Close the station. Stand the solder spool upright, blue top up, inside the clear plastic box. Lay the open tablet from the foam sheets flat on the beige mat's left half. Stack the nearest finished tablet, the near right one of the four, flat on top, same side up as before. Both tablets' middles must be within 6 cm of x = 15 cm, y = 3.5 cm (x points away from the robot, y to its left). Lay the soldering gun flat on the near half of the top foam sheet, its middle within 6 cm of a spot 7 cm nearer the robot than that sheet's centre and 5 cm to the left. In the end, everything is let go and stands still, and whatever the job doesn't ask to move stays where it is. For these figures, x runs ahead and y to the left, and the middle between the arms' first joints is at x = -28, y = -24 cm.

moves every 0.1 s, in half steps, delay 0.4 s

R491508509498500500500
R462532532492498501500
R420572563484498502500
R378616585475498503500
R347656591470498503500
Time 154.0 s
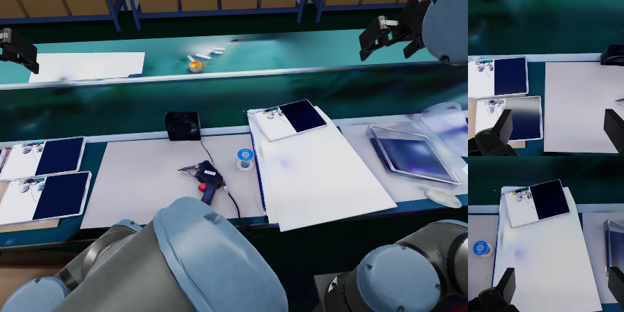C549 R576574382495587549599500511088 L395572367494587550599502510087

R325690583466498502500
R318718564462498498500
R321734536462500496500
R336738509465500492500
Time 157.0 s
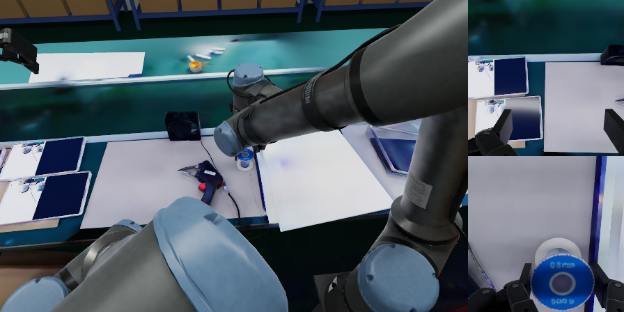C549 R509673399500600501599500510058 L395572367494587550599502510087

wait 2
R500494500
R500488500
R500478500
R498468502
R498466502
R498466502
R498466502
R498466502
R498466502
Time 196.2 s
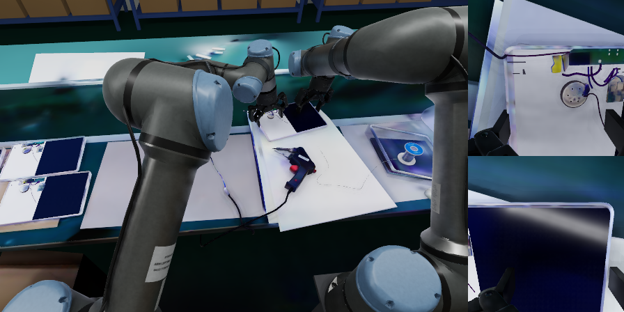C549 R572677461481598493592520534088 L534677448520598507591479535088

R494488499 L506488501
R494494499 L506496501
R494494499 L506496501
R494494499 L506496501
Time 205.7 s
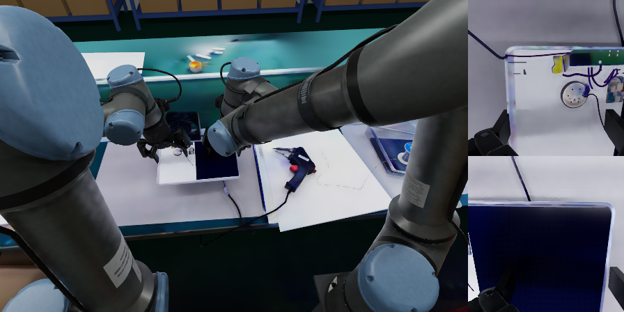C549 R490667395480598497597520514088 L451667391521598502597479515088

R460498493 L473504491
R459498493500502502500 L473506491500502498500
R460498493 L475504493
R462498494 L475506493
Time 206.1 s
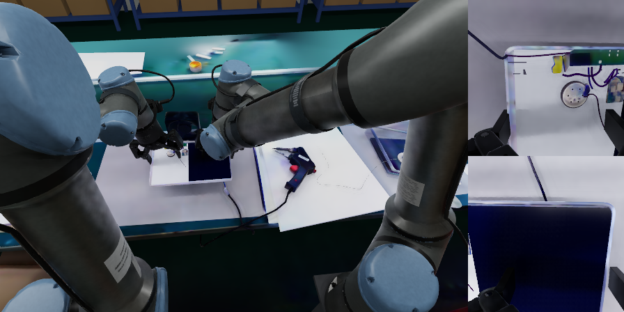C549 R485667394480598497597520513088 L445667390520598502597480513088

R463500492 L475506493
R460500493502502502500 L473506493498502498500
R460500493 L475506493
R462498494 L475506493
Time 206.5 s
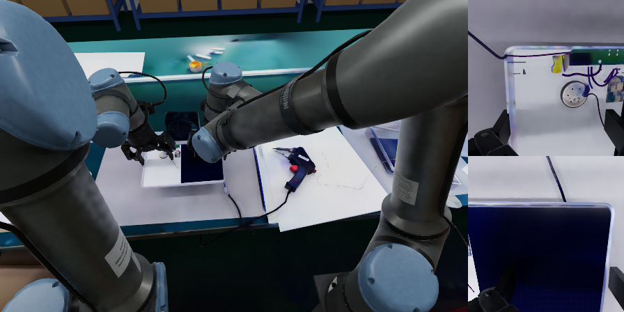C549 R479668392480598497597520511088 L440668389520598502597480513088

R460498493 L475508493500502498500
R460500493 L473510491
R460500493 L475508493
R460502493 L475508493
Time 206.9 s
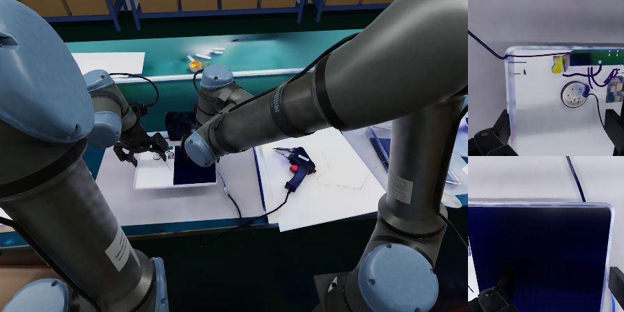C549 R474669391480598498597520510088 L434668388521598502597479512088

R460502493 L475508493500502500500
R460502493502502502500 L473510491
R462500494 L475510493
R460502493 L475512491
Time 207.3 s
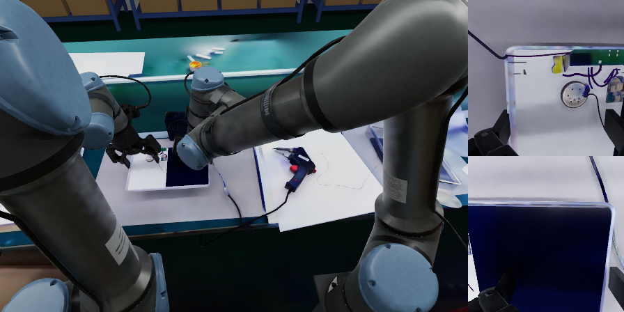C549 R468670390480598498597520510088 L428669387521598502597479511088

R460502495 L475512493
R460504493 L473514491
R462502494 L475514491
R462504494 L475514491
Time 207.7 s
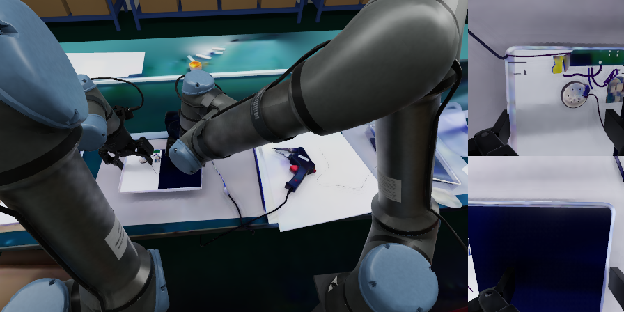C549 R462671389480598498598520509088 L423670386520598502597480511088

R462504496 L475514491
R460506495 L475516491
R462504494 L477516491
R462506494 L477516491
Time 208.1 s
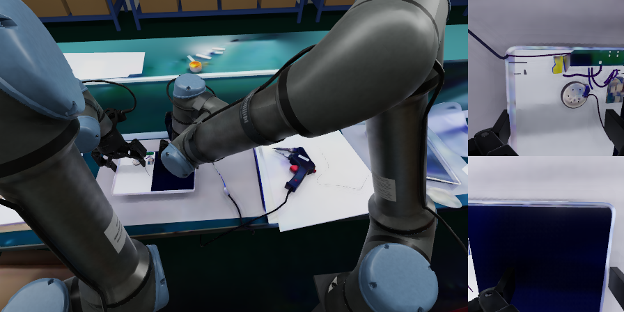C549 R457673387480598498598520509088 L417672385520598502597480511088

R462506494 L477516491
R460508493 L475518489
R462506494 L477518489
R470508497 L483520492
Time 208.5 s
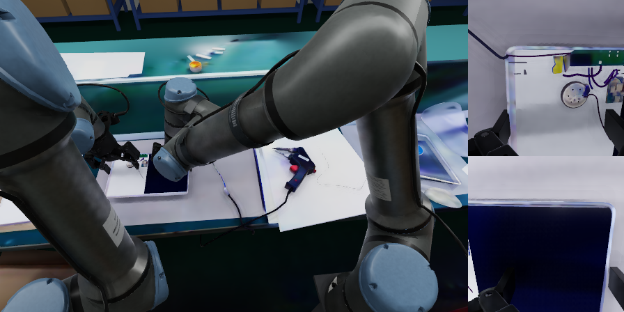C549 R452675387480598498598520509088 L412674384520598502597480511088

R476510497 L491522495
R484510498 L498522496
R488508499 L503518494
R490504501 L505514494
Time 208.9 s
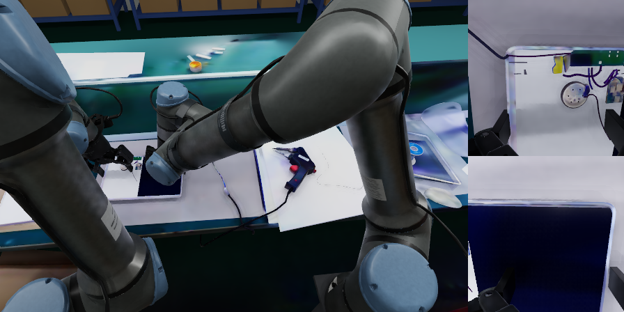C549 R446677385480598498598520509088 L407676383520598502597480511088

R492502499 L507512495
R494498499 L504510496
R498496500 L500508496
R500496500 L498506496
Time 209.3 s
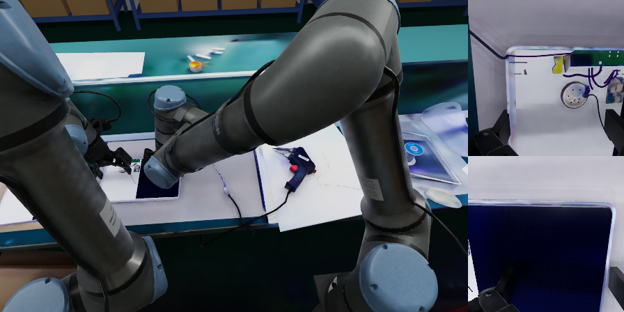C549 R445680385480598498598520509088 L405679383520598502597480511088

R502498502 L494504495
R508492503 L492498497
R510488503 L492494497
R508476503 L494482499
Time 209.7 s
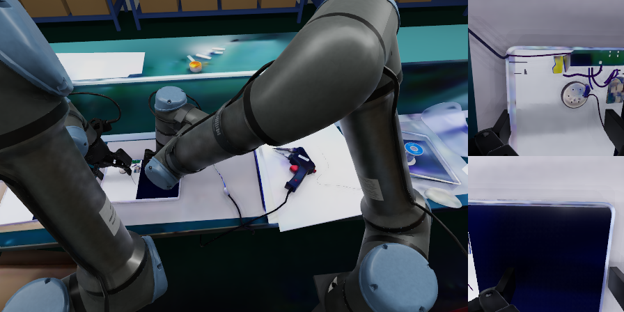C549 R445680385480598498597520510088 L405680383520598502597479510087

R504472500 L498476498
R498466500 L502468500
R492464501 L506470499
R490462501 L508470501
